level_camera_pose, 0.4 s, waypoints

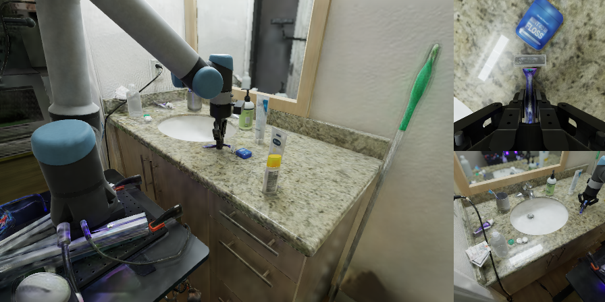R -17 344 749, 0 100 0, -21 0 -98, 12. Camera 375, 1 45 89, 100 -3 0
R496586437500600500479500402012

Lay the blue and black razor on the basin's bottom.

R487573456500600500473500404000
